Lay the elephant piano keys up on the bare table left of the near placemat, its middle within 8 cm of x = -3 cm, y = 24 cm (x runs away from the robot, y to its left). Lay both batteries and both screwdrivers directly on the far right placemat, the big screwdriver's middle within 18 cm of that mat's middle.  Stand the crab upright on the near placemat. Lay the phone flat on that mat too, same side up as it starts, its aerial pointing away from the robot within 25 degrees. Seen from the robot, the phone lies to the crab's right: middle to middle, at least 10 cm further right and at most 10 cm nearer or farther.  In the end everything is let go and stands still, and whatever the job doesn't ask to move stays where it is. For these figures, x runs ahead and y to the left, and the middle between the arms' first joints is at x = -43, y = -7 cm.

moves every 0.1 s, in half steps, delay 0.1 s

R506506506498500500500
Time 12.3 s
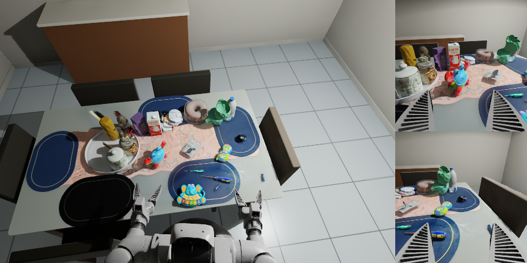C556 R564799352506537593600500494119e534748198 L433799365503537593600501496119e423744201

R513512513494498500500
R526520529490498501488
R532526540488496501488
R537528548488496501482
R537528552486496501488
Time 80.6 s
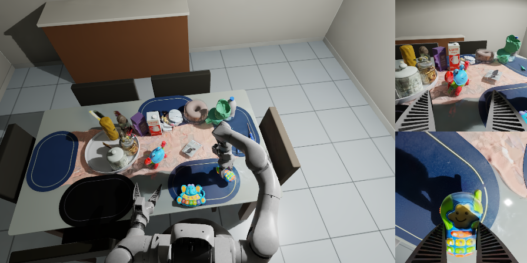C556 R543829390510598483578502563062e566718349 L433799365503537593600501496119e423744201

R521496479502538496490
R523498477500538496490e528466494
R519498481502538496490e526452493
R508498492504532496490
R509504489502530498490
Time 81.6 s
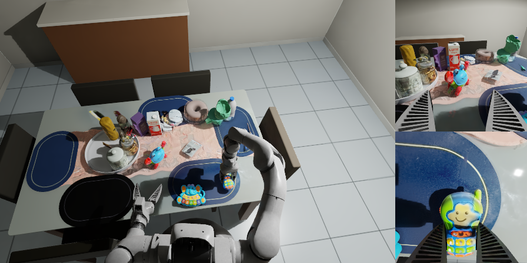C556 R543834381503598481598501520061e576710346 L433799365503537593600501496119e423744201

R510518497
R508510498500500498521
R508506498500500498521
R508506498500500498519
R508504498
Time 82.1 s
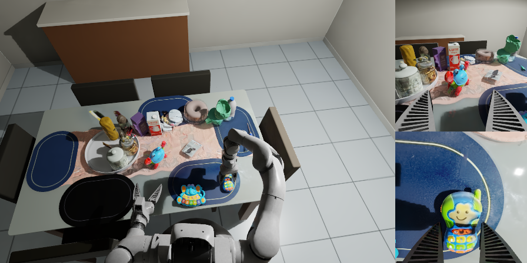C556 R544837381503598481598501520079e575713346 L433799365503537593600501496119e423744201

R508504496
R508504496
R504502498
R504494498
R502486500
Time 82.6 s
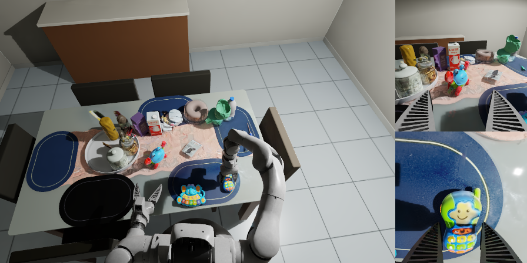C556 R545837380504598480598500520080e576712346 L433799365503537593600501496119e423744201

R500472502
R500460500
R502456500
R502456500
R500464498
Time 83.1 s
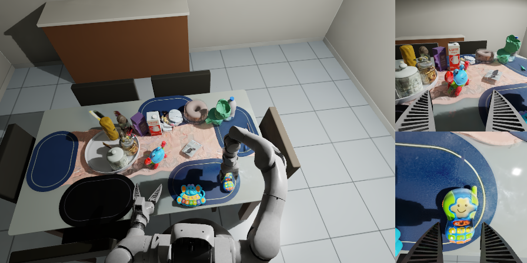C556 R545829381504598481598500520080e576707346 L433799365503537593600501496119e423744201

R500472498
R502484498
R502492498
R500496496
R500496498
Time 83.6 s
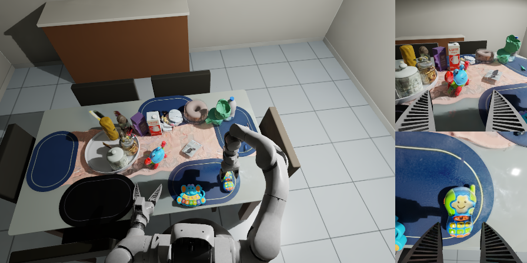C556 R545826381504598481598500520080e577704345 L433799365503537593600501496119e423744201

R500496498
hold
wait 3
R512494497 L506504500498504502500
R524490493 L512508497496506504500
R545482487504500502500 L524516495492512506491
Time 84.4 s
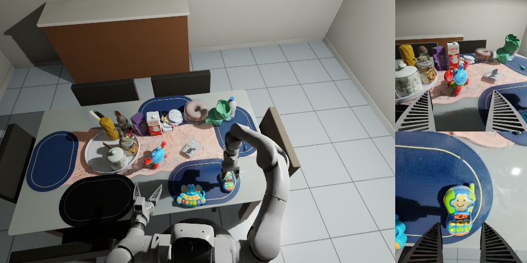C556 R547825380504598480598500520080e580703344 L434800364504539592600502495119e421744202

R559474485506500502500 L532522494488516509491
R542478494506502502500 L524516497490512507500
R540478494506502502500 L524514497492514506491
R555476489506500502500 L530520494490518509491
R561472489506500502500 L534522494487518511500
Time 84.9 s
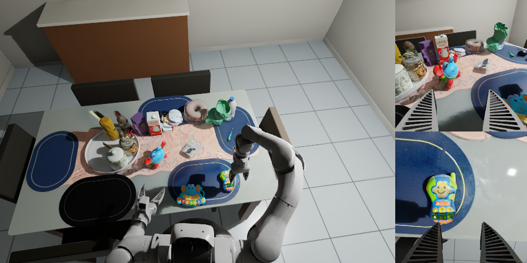C556 R561819375503599484598500520080e591697336 L441806362513548587598507481100e415747205

R538480494 L522512497492512506500
R539480490504500504500 L528514496490516509492
R555476483506500502500 L540528492485522513492
R541480486e530480464 L534518496491518511500
R526484495 L538520496489520511491
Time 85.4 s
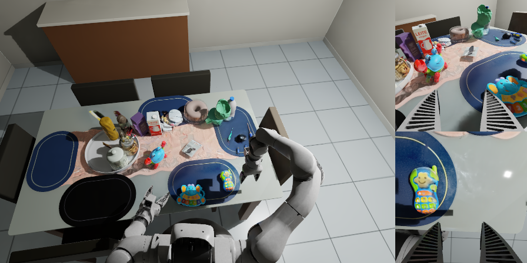C556 R573814372502599488598500519080e601693327 L448811360521558579593513466091e404754215

R524486499504498502500 L547532489483526513491
R516492497 L548530493483530515489
R502496498 L544526498483530517493
L538520500483530517493
Re492486502 L530514502485530517500
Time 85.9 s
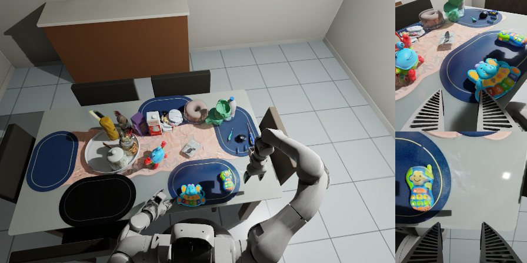C556 R576812372502599490598500520080e603692324 L460821355530574560580515442072e390764237

Re492484502 L520510505491532513500
R498498508 L506506504490518509500e410424607
L498500506492502508500e416414611
L496504504487508515500e415388657
L498506500479520521500e419366701
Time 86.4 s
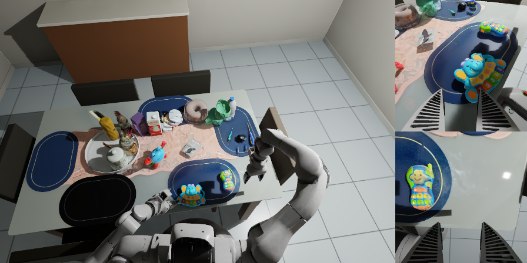C556 R576812372502599489598500520080e602690324 L466824355536579550569513429070e377759262

L494506500476530527500e433346732
L488504505472536532500e454334747
L475500517474536536500e482340743
L452488541486522533500e492360675
Re494490502 L451484549490518529500e506378646
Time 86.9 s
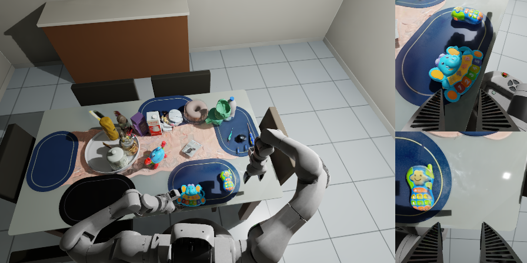C556 R576812372502599489598500520080e602690324 L472829347536590525549505413070e370743294

Re494490502 L463482552493518522500e515400621
L481480547495516516500e520420601
L490476543501510510500e516444565
L498476544502510508500e517458553
L505490522496512506500
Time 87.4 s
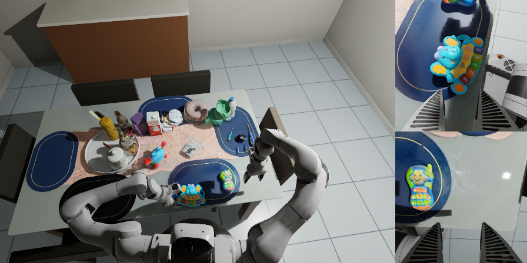C556 R576812372502599489598500520080e602689325 L468829350526596513536502407070e374727316

L507488526496512506500
L507494516494514508500e527458557
L505488526502508504500
L508482530506502500500
L502494508
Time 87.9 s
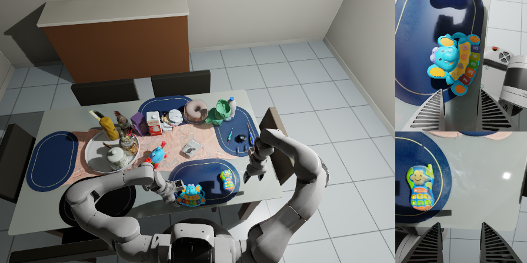C556 R576812372502599489598501520080e602689325 L469829352523597507529501404070e378721326

hold
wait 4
L500500500
L502502502500498500500
Le502478508
Le502478506
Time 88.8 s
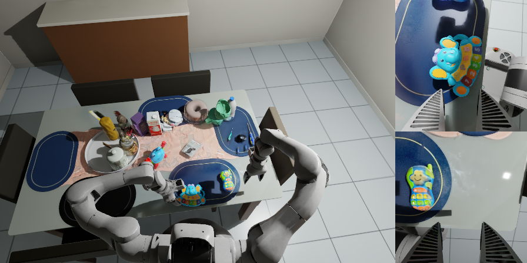C556 R576812372502599489598500520080e602689325 L469829352523597507529500404070e378720326

L507486520504498498500
L504494506
L504498504
L504498502
L502498502
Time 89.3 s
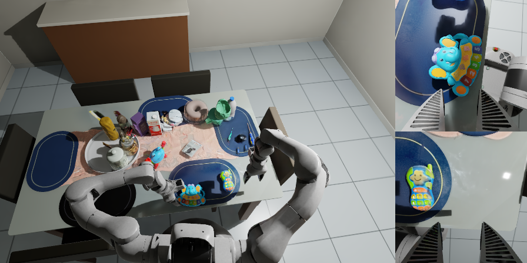C556 R576812372502599489598500520080e602689325 L469829353523597507530500404070e379717327

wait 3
L502500500
hold
L502498502
L504498502502502500500e502480506
Le502480506
L503490514
L498498506
hold
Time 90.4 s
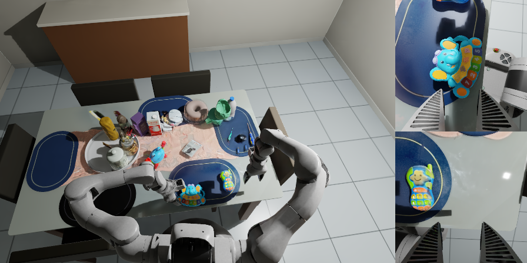C556 R576812372502599489598500520080e602689325 L470828353523597508529501404070e379715328

hold
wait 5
L500506498
L500514498
L502528498
L502538496498498500500
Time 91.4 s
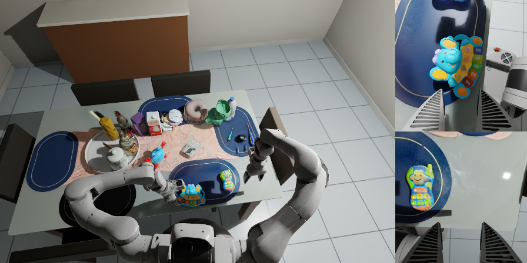C556 R576812372502599489598500520080e602689325 L470831354523597509529502404070e379716328

L502546494e507508510
L500550498e509508510
L505530512
L502526504
L500518498
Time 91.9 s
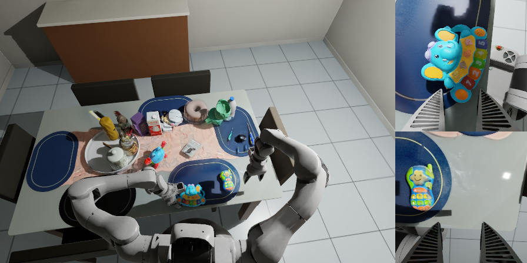C556 R576812372502599489598500520080e602689325 L470841353523597508530501404070e381719330

L500510498
L500506500500498500460
L500504500500498500460e502490506
L500502498498500500460e502490506
L500500500500500500500
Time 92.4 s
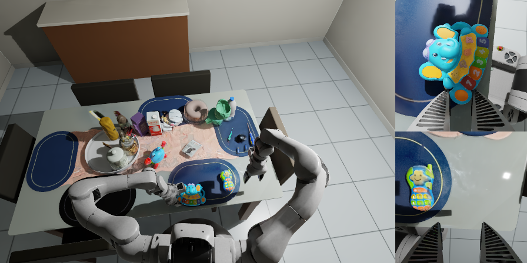C556 R576812372502599489598500520080e602689325 L470842353523597509530501405045e381720330

L500500500500500500500
L495508490
L498504496498500502514
L498492500500500500460
L496482500500500500460
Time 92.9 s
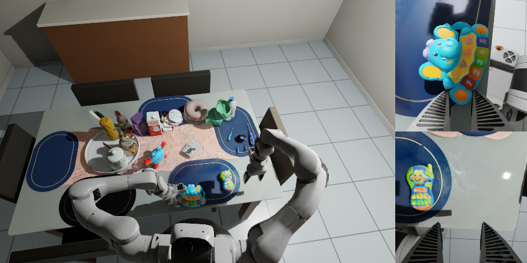C556 R576812372502599489598500520080e602689325 L470842352524597508530501405045e381719330

L496472500500500500460
L498466500500500502460
L496468502500500502460e502470504
L498474504e502470504
L503478512
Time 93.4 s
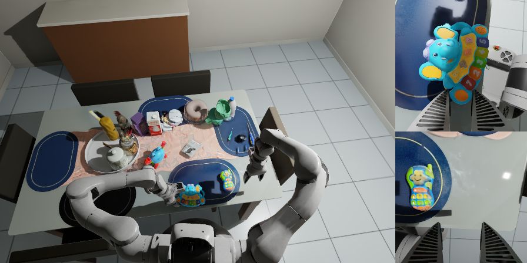C556 R576812372502599489598500520080e602689325 L470835352523597507530500405045e380716329

L502490508
hold
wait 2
L490500503500504500490
L480500507500508500490
L455500517500514500490
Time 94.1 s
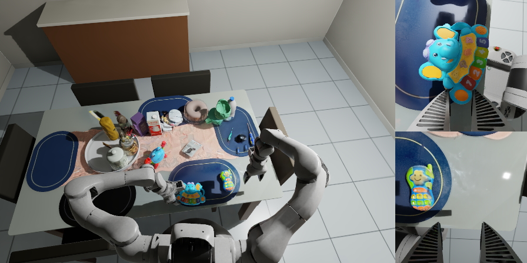C556 R576812372502599489598500520080e602689325 L468834354524597507527501404045e378713327

L437498524500520500490
L431496526500522500490
L433494528500522500490
L438494530500520500490
L436496532500520500490
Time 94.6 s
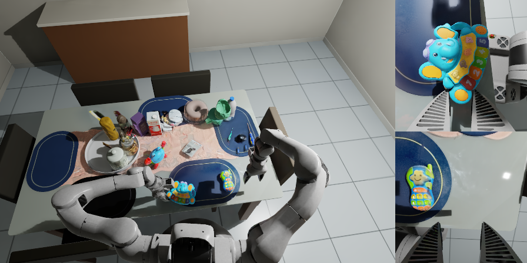C556 R576812372502599489598500520080e602689325 L452834360524597502506501400045e372710317

L432496532500522500490
L432498532500522500490
L432498532500522500490
L432500532500522500490
L432500532500522500490
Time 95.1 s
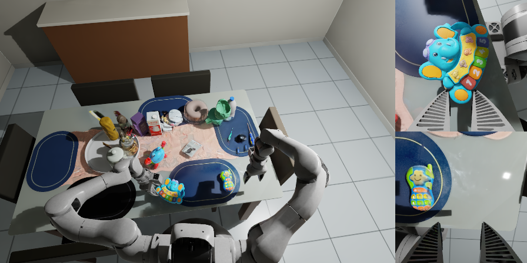C556 R576812372502599489598500520080e602689325 L435833367524597497484500401045e370709311

L432498530500522500490
L430498532502522500490
L432498532502522500490
L434506532500522500490
L434512532500524500490
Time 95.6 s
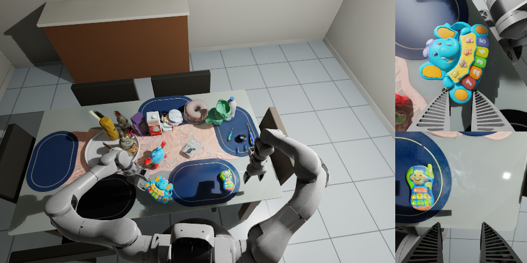C556 R576812372502599489598500520080e602689325 L420833374524597492466501406045e370709312

L451510521500518502490
L463518516500512502490
L465528516500512500490
L477534511500508500490
L490534503
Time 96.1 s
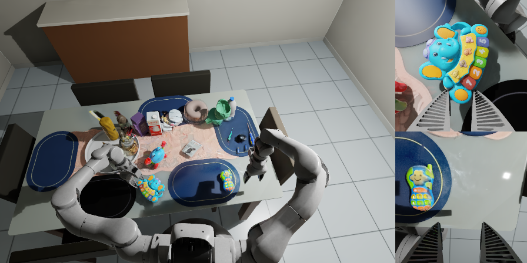C556 R576812372502599489598500520080e602689325 L409838379522597490453501412045e373711318

L498524500
L498514500e509492516
L498508500500500500521e507490512
L500500500500500500521
L500500500500500500519
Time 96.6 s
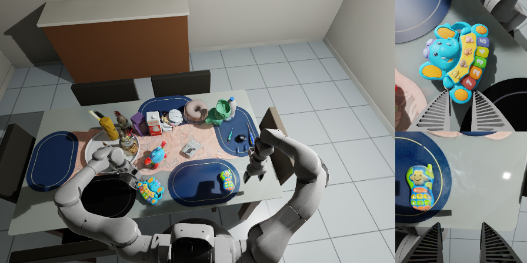C556 R576812372502599489598500520080e602689325 L408842377522597488452500412061e374713320

hold
hold
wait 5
L498492500
L500484500
L500468502
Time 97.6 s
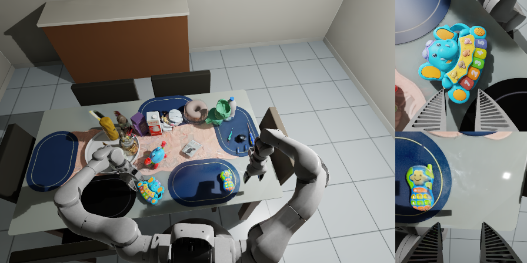C556 R576812372502599489598500520080e602689325 L408841377522597488452500412063e374712319

L500454502
L502450504
L502450504
L502462502
L502472502
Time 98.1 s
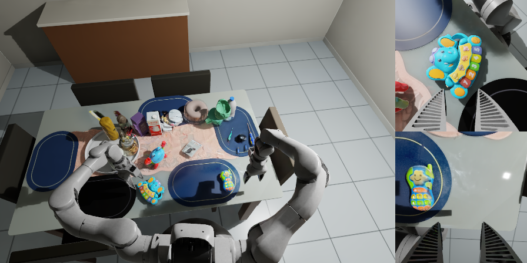C556 R576812372502599489598500520080e602689325 L408830377521597488452500412063e372709316

L502486502e500484500
L502494502e502488504
L503486518
L502494508
L504500504
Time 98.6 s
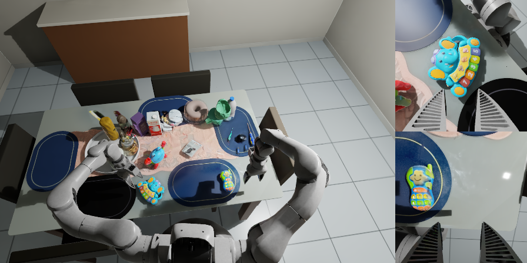C556 R576812372502599489598500520080e602689325 L407828377521597488452499412063e372707316

L504500502
hold
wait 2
L500490500
L500480500
L500458500
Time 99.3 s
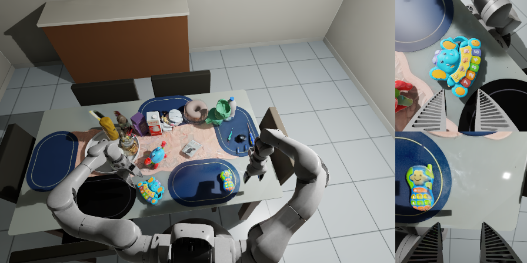C556 R576812372502599489598500520080e602689325 L408827377522597488452500412063e372706316

L500440500
L500424504
L502396530508498500500
L509392556510492501507
L514402569512486501507e516436503
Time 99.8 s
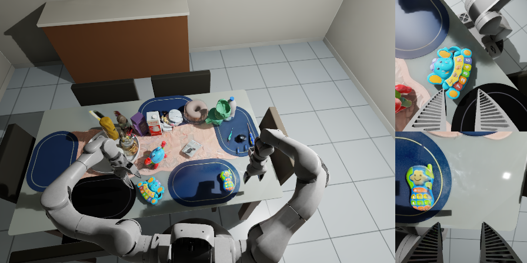C556 R576812372502599489598500520080e602689325 L409811376523596486455498411066e373695315

L520444565506478502514
L526470573504470500512
L528492567500466502518
L528504563500466502514
L519506545500476502507e532474534
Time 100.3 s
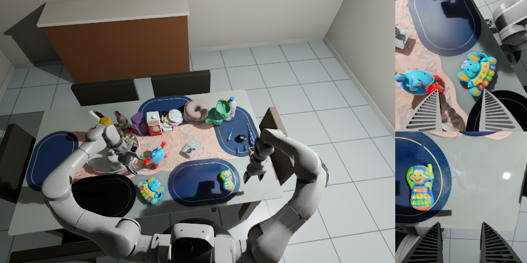C556 R576812372502599489598500520080e602689325 L416803391526596495476501403088e379687320

L518506543498476502514e536476536
L526494565502472502513
L519502545500478502507
L518508541498474500512
L527506557500466500512
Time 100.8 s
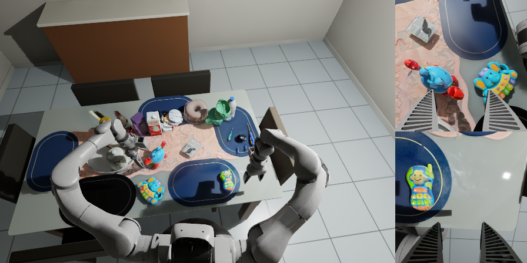C556 R576812372502599489598500520080e602689325 L423803404527596501499501400106e386683328

L514508537498478502506
L509508526498478502507
L516504535500466500506
L514504529500462500500
L509508520498462500500
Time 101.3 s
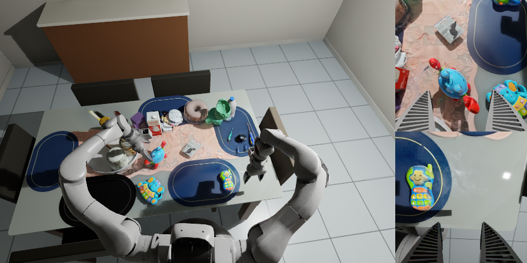C556 R576812372502599489598500520080e602689325 L428803416527596510530502405118e391682333

L509506516498462500500
L507506514498462502500
L507506512498462502500
L505508510498466500500
L500508502498480500500
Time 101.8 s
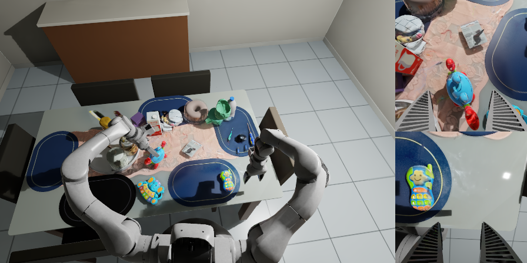C556 R576812372502599489598500520080e602689325 L431803421523596518558501419118e392682334

L500508500498482502500
L502506506498478500500
L502508504498478500500
L498508502500486502500
L496510498498484502500
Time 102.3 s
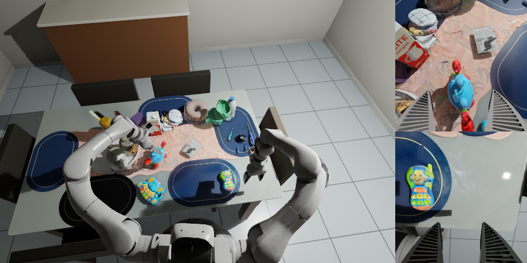C556 R576812372502599489598500520080e602689325 L432804423519595523573501432118e392684335

L500510498498476500500
L498512502498476500500e494516502
L496510498498486500500
L491514490
L496506494
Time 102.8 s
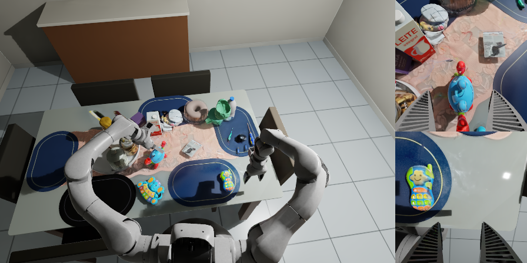C556 R576812372502599489598500520080e602689325 L433805424517595525582500443118e392686336

L500502496
L500502496
L498502496
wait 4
L500508500
L500516500
L502530502502502500500
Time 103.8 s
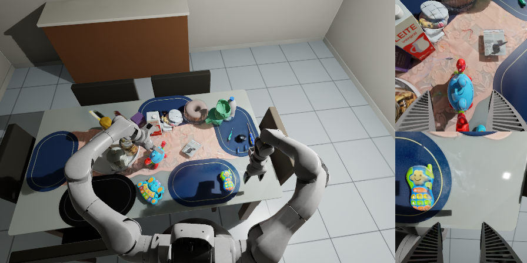C556 R576812372502599489598500520080e602689325 L433807423517596524582500443118e392687336

L500544502
L500560500
L502570502
L500576500
L500576502500502502500
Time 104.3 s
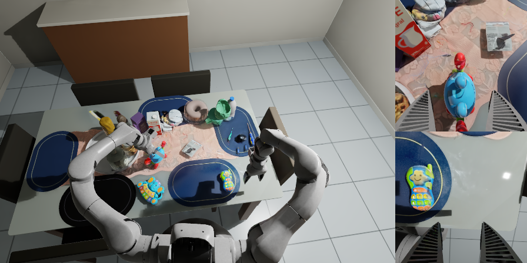C556 R576812372502599489598500520080e602689325 L433820423517595524582500443118e392692338

L500568502
L500562502e503540512
L498548502e498536508
L496542496
L496524500
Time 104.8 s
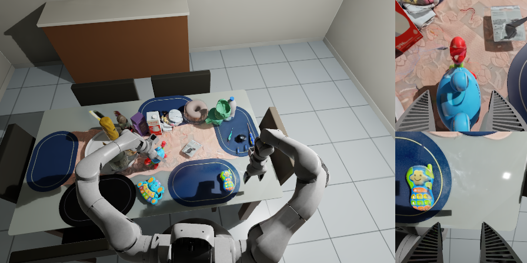C556 R576812372502599489598500520080e602689325 L433834423516596524581501442118e393700342

L500510504
L500504506502500500460
L500500506502500500460
L500500504500500500460
L500500504500500500460
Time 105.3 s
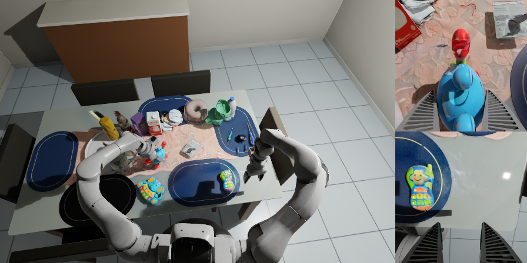C556 R576812372502599489598500520080e602689325 L433837423516596524581501442097e393702342

L500500504502500500460
L500500502502500500460
L500494502
L500486502
L500472502
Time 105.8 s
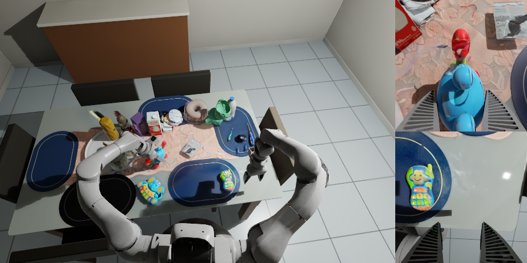C556 R576812372502599489598500520080e602689325 L433836424516595525581501442097e393701342

L500462500
L502456500
L504456500
L504464500
L502474500
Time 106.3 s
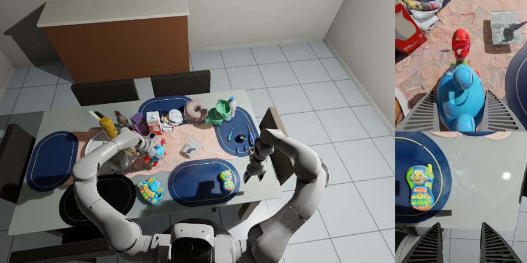C556 R576812372502599489598500520080e602689325 L433827424516596525581502442097e392698340

L502486500
L504492500
L504496498
L504496500
L504496500
L504496500
hold
